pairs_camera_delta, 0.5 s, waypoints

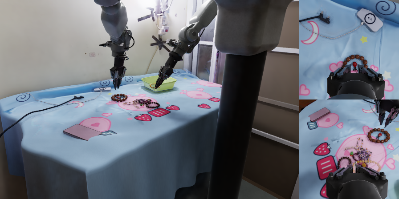R 34 -64 1040, -52 85 5, -33 -26 91, 9. L -179 -67 1110, -15 89 43, 55 -29 78, 22. Camera 391, 0 -94 -35

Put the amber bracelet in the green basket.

R: position x=+29 y=-56 z=+107 rotation rx=-2.6 ry=+10.7 rz=-0.9 grip=-9 | L: position x=+6 y=+2 z=-4 rotation rx=+0.0 ry=-2.6 rz=-2.3 grip=-1
